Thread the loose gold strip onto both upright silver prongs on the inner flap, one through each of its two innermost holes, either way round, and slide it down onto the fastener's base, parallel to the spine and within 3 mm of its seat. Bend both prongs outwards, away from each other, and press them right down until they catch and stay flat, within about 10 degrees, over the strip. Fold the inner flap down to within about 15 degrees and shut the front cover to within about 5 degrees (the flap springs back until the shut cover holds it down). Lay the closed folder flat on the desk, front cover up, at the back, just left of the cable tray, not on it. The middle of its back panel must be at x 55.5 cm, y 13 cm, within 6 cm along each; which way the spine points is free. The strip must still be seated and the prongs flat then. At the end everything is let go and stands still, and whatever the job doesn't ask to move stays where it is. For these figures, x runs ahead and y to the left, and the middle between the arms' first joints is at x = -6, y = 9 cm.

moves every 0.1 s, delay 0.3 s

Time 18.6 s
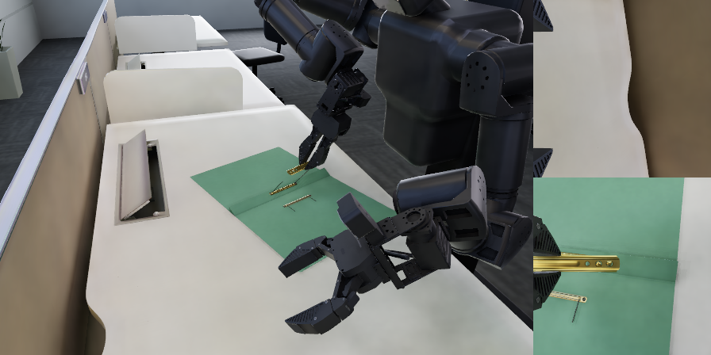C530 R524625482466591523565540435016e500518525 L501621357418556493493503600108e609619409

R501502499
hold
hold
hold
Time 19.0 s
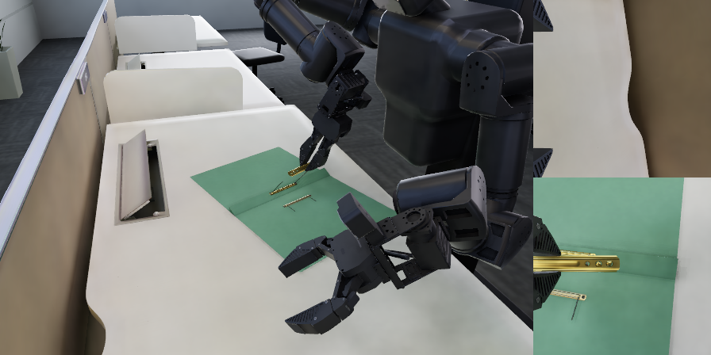C530 R525626481466591523564540435016e500519524 L501621357418556493493503600108e609619409

R499502499
R498504499
R498504499
R498504500
R497504501
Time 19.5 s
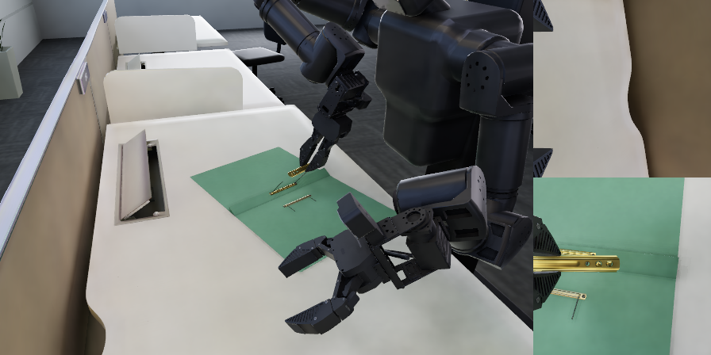C530 R524627481466591522564540435016e500519524 L501621357418556493493503600108e609619409

R497504501
R495502498
R493501495
R493501493
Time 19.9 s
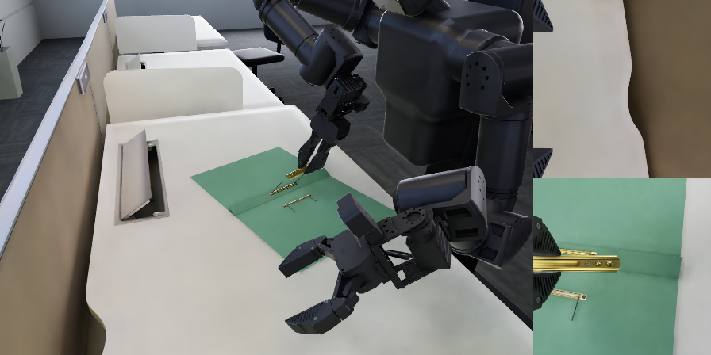C530 R523628481465591522565540435016e500520524 L501621357418556493493503600108e609619409

R495501495
R496500495e498506500
R496500495e498507501
R495500495
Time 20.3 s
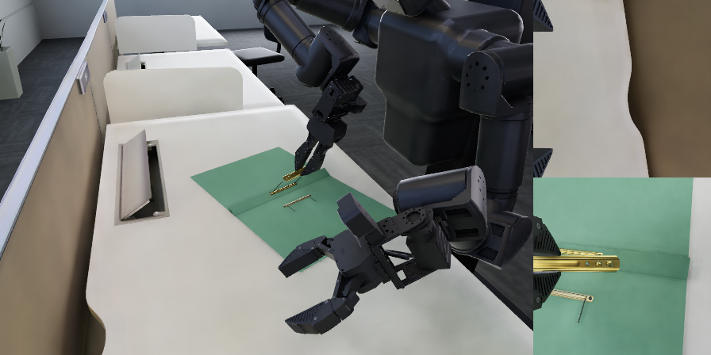C530 R521629479465591523564540435016e500520524 L501621357418556493493503600108e609619409

R495500496
R495500496
R497500496
R497500496
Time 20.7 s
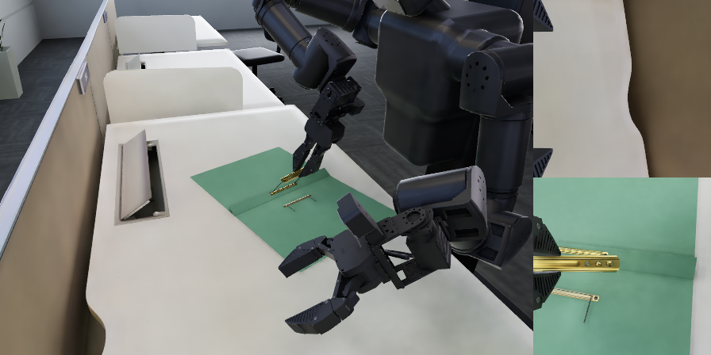C530 R519629478466591523565540435016e500522524 L501621357418556493493503600108e609619409

R498499496
R498499496
R498500497
R498500498
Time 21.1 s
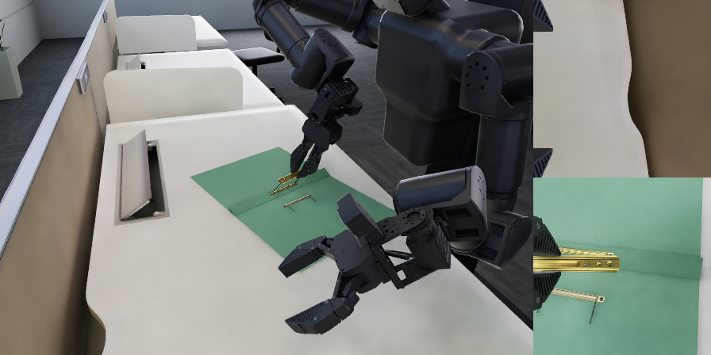C530 R518629477465591523564541435016e500522523 L501621357418556493493503600108e609619409

R498500498
R498500498
R498500497
R499500497
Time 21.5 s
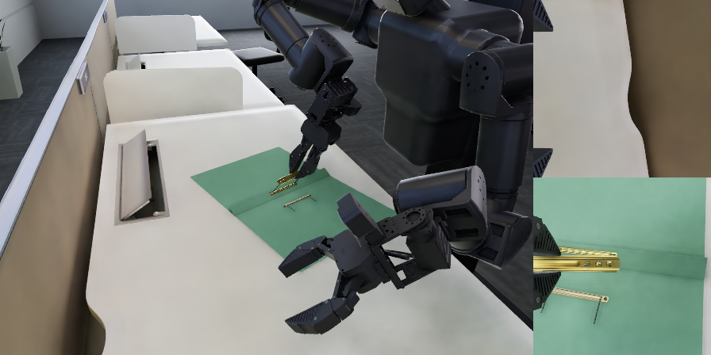C530 R517629476465591523564540435016e500522523 L501621357418556493493503600108e609619409

R499500498
R499500498
R499500498
R499501498e498506501
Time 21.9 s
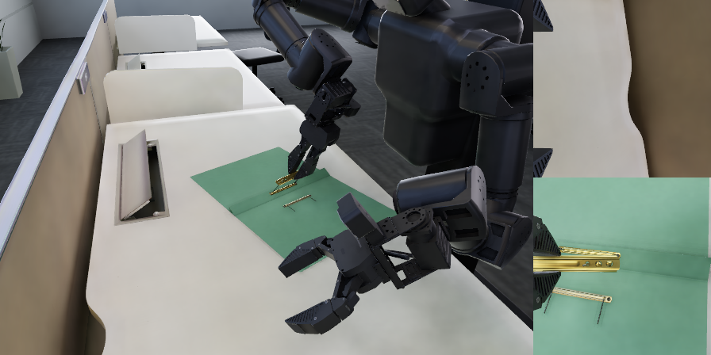C530 R517629475465591523564541435016e500522523 L501621357418556493493503600108e609619409

R499501499e498506501
R498502499
R498501499
hold
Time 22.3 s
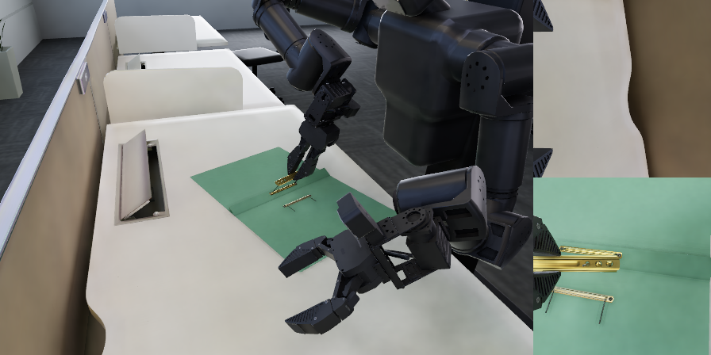C530 R516629475466591523565540435016e499523523 L501621357418556493493503600108e609619409

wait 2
R499501500
R498502500
R498502500
R498502500
R499502500
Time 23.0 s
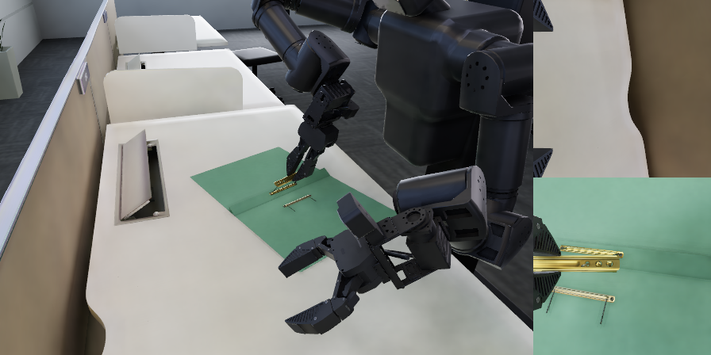C530 R515630474466591522565540435016e499524523 L501621357418556493493503600108e609619409

hold
R499501501
R499501501
R499502501
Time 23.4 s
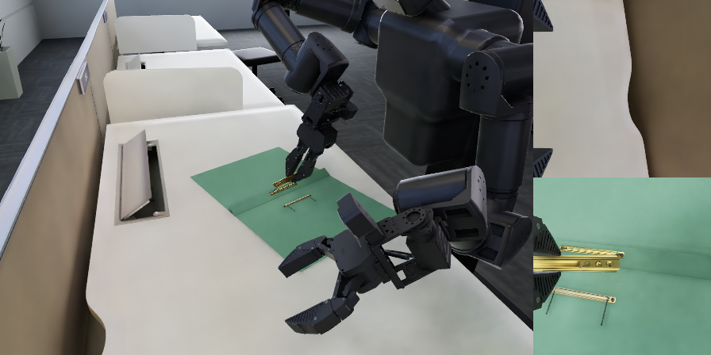C530 R515630474466591523565540435016e499524523 L501621357418556493493503600108e609619409

hold
R499501501
R499501501
R499502502
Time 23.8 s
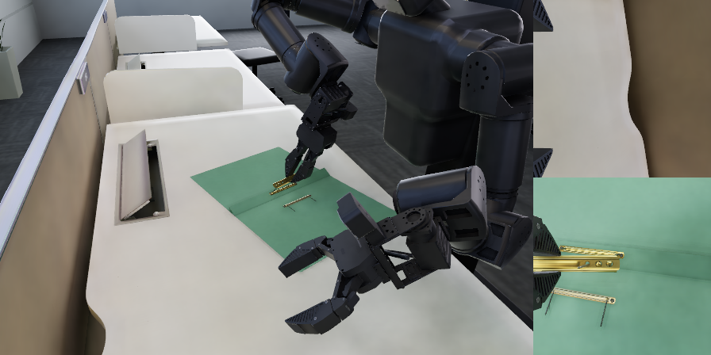C530 R515631475466591523565540435016e499524523 L501621357418556493493503600108e609619409

R499502502
R500502502
hold
hold
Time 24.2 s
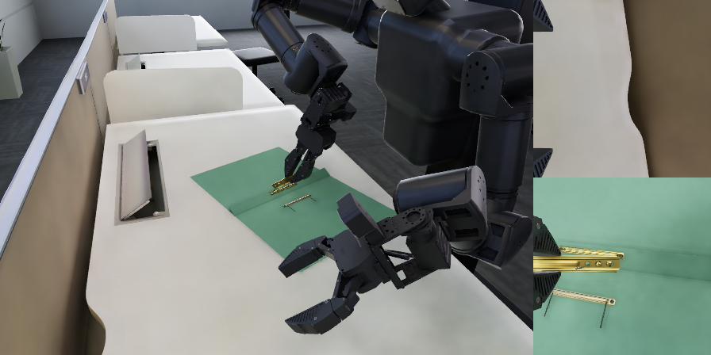C530 R514632475466591523564540435016e499524523 L501621357418556493493503600108e609619409

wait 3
R498505504500502499500
R497509508501504498500
R495511510501505498500
R497508507500503498500
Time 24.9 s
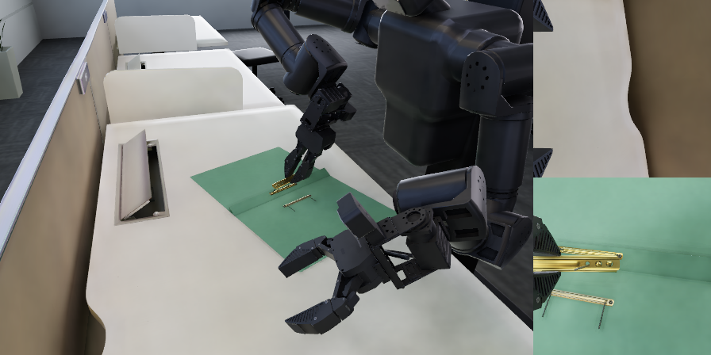C530 R514632476466591523564540435016e499525524 L501621357418556493493503600108e609619409

R497508507500503498500
R496509508501504498500
R496510508501504498500
R497509507500503498500e497510509
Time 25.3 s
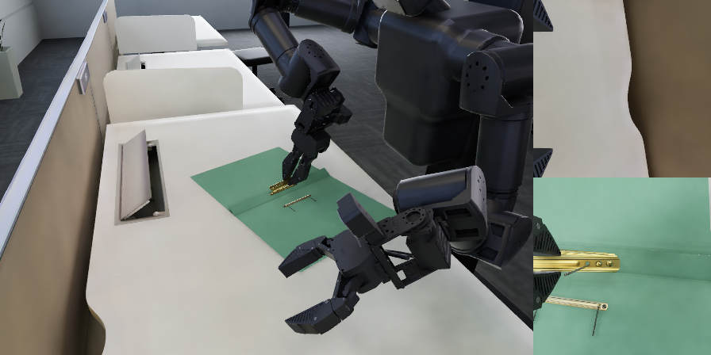C530 R513636479470592525562538432016e498527527 L501621357418556493493503600108e609619409

R497508507500503498500e498510510
R497507506500503498500
R497506505500503499500
R497506505501503499500
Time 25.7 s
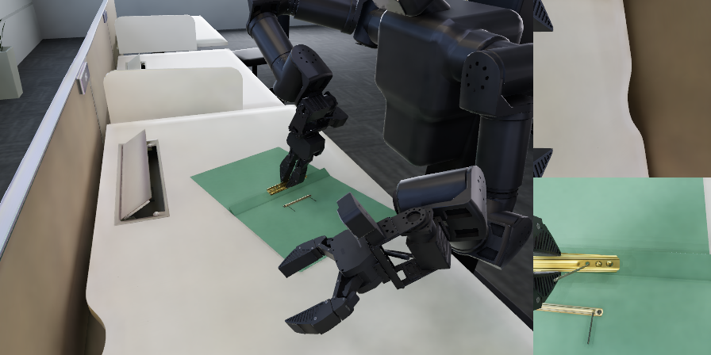C530 R512640482474593527560537429016e497530529 L501621357418556493493503600108e609619409

R498505504
R498504504500502499500
R499504504
R498504503499501499500
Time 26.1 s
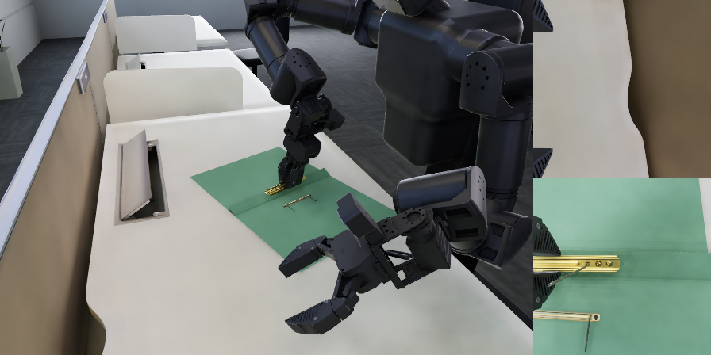C530 R511642484476593528558537427016e497532532 L501621357418556493493503600108e609619409

R498504502499500498500
R498503502499500498500
R498503502498500499500
R498503502
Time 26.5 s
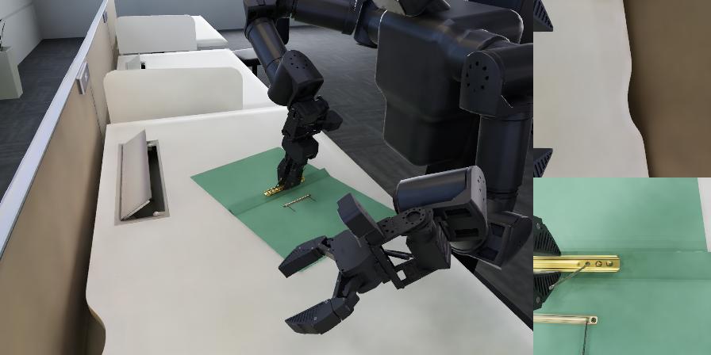C530 R510644485478594527558535426016e497532533 L501621357418556493493503600108e609619409

R499503502499500499500
R500502501
R499501501499500499500
R499502500
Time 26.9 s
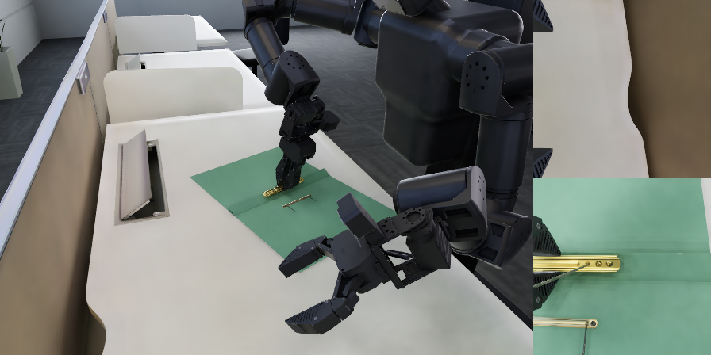C530 R510645485480595525558532425016e496533535 L501621357418556493493503600108e609619409

R498502501499500499500
R498502501498500498500
R498502501
R498502501498501499500
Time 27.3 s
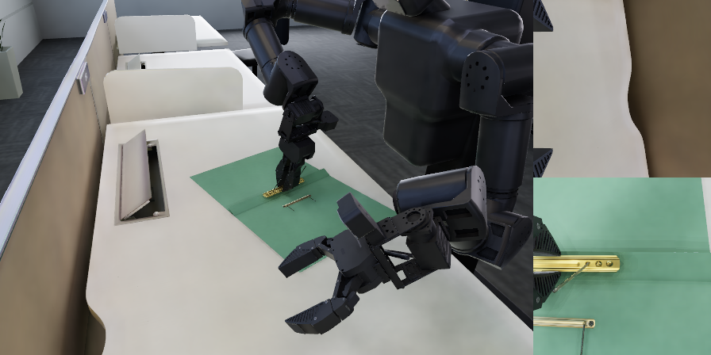C530 R510646486481595523559530425016e496533537 L501621357418556493493503600108e609619409

R499502501
R499501502499500499500
R500501501498499498500
R499502501496500497500
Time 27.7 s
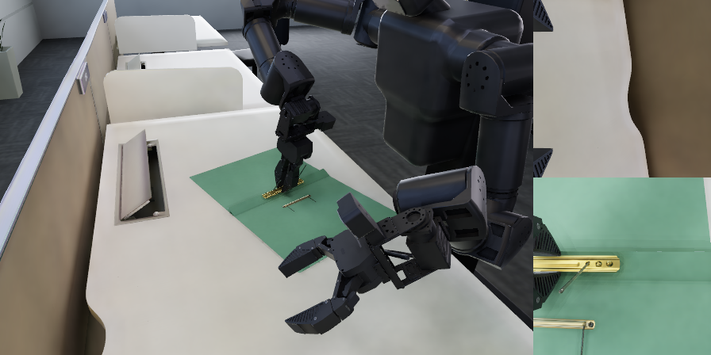C530 R509646486483596521559527424016e496533539 L501621357418556493493503600108e609619409

R498502501496501497500
R498500501
R498499501
hold
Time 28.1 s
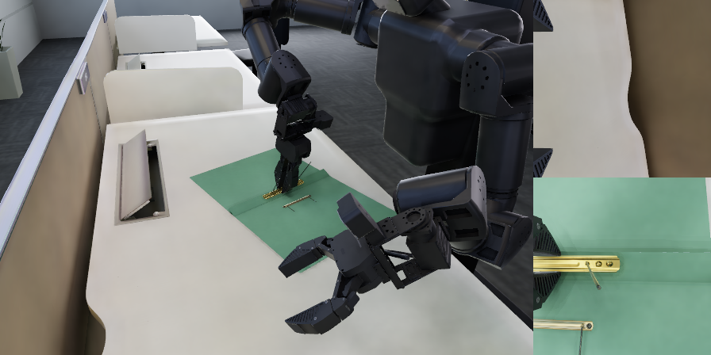C530 R510647486487598517560521423016e497534542 L501621357418556493493503600108e609619409

hold
hold
hold
hold
hold
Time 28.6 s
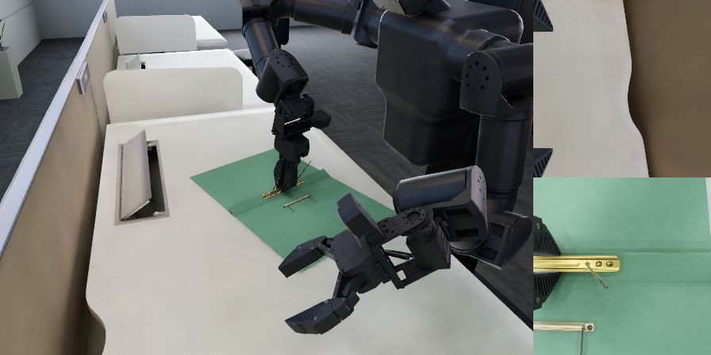C530 R509647486487598516560521422016e497534543 L501621357418556493493503600108e609619409

hold
R498500498500502500500
R497500497500505500500
R496500497500506500500
R497501497500505500500
R498501497500505500500
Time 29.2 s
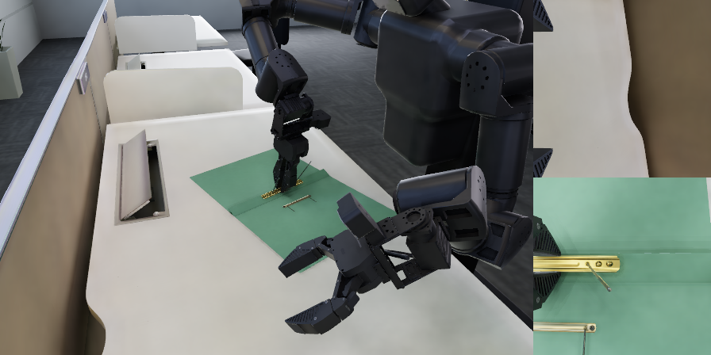C530 R508647486487598517557521421016e497534543 L501621357418556493493503600108e609619409

R499500497500505500500
R499500497500504500500
R498500498500504500500
R499500498500504500500
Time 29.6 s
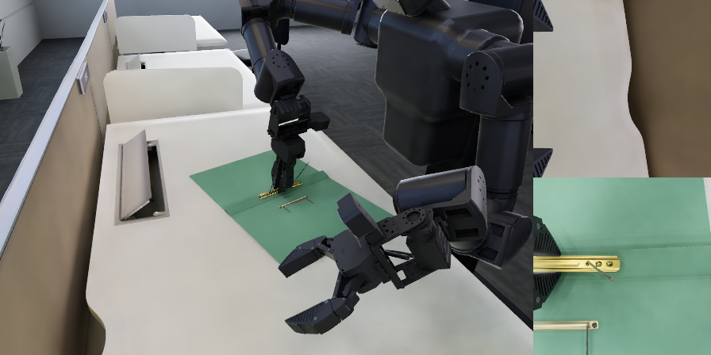C530 R507647485489598518551521417016e497534543 L501621357418556493493503600108e609619409

R499500498500503500500
hold
R499501498500503500500
R499501498500504500500
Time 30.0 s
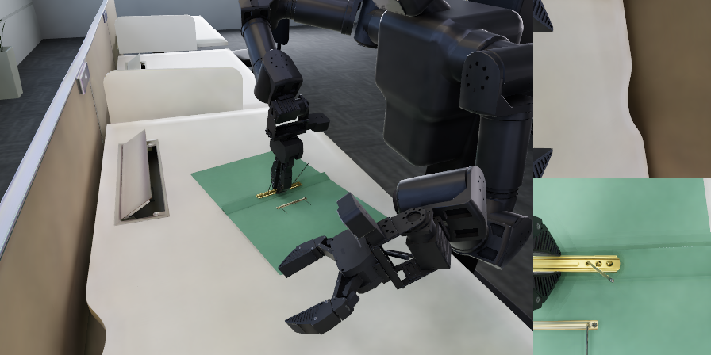C530 R506647485489598518547521414016e497535543 L501621357418556493493503600108e609619409

R499500498500503499500
R499500498500503499500
R499500497500503500500
R499500498500503500500
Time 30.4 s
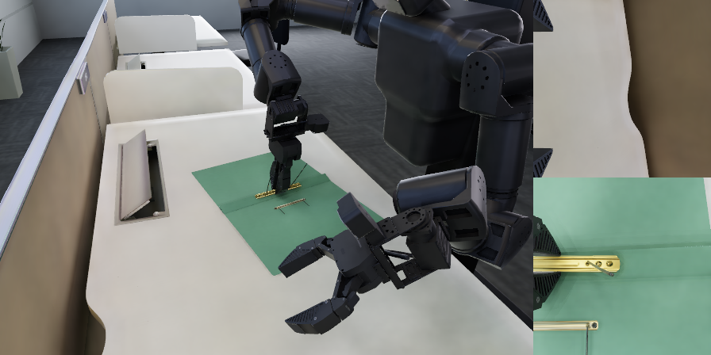C530 R506647484490598519544521413016e497535543 L501621357418556493493503600108e609619409

R499500498500503500500
hold
hold
hold
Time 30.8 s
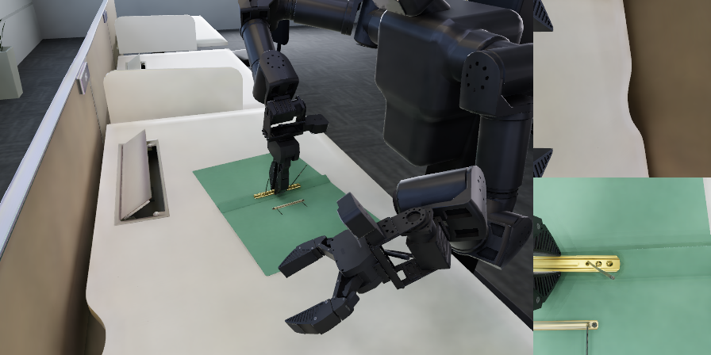C530 R505647484491598519540521411016e497535543 L501621357418556493493503600108e609619409

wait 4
R500500499500498500490
R500500499500495500490
R500500500500496500514
R499500500500499500507 Le504499496
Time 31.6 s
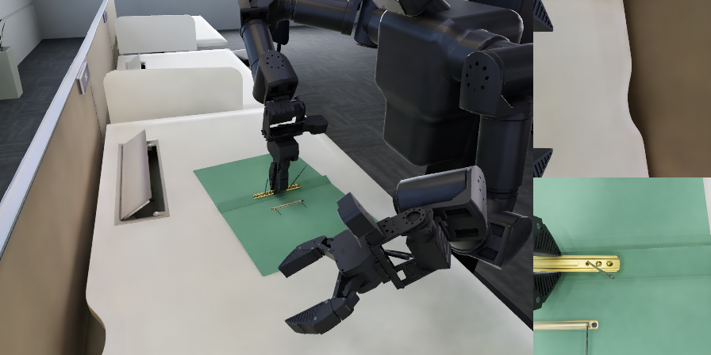C530 R505647483491598519540521411016e496535543 L501621357418556493493503600108e610619408

R499500500500500500505 Le504499496
hold
hold
hold
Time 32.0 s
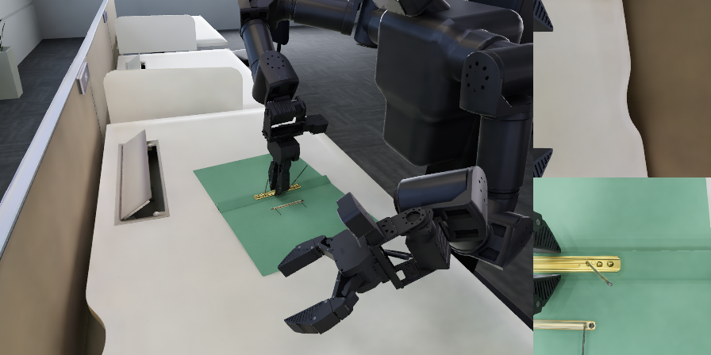C530 R505647483491598519543521412023e496535542 L501621357418556493493503600108e610619408

R501496499502500501500
R502491498503500502500
R502487495504499503500
R503486494505499503500 Le507498493
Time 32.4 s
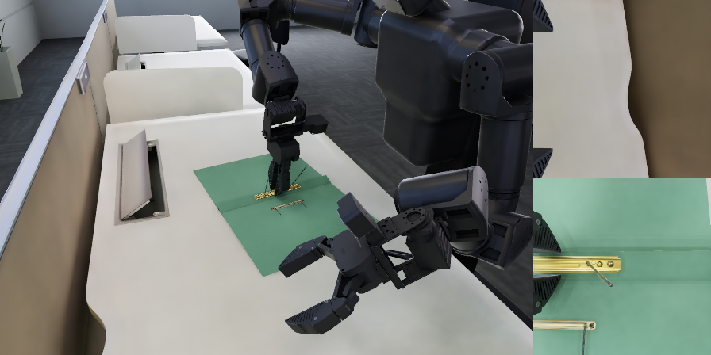C530 R505647483490598520543522412023e496535541 L501621358418556493493503600108e610619407

R503490495504499502500 Le508498491
R501495497504478495500
R500498498506460489500
R495499499504471493500
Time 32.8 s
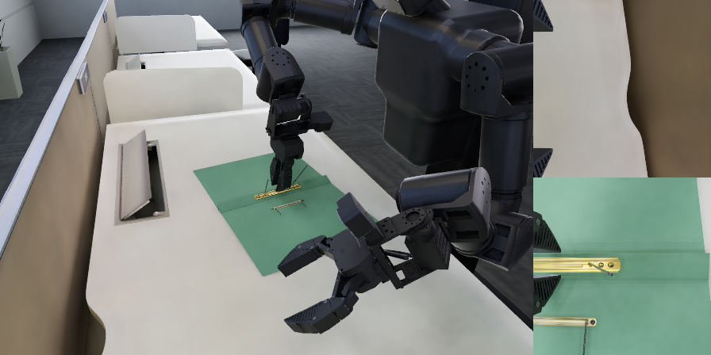C530 R506642482487596526543529414023e496533536 L501621357418556493493503600108e611618406

R496500498504469492500e501509479
R499500500506456488500e502516471 Le507497492
R500501497507449486500 Le507497492
R501501496507449486500 L502500499
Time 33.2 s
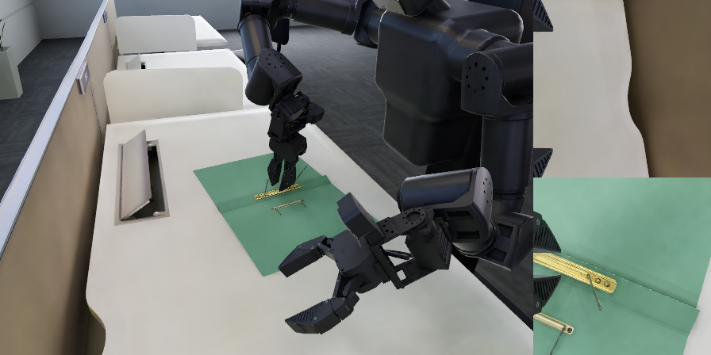C530 R506642482487596526581526448023e497534527 L501621358418556493493503600108e612618405

R502501495507450486500 L500500500
R505501495506450485500
R498498496505463490520e506475485
R493495496504473494520e506474487
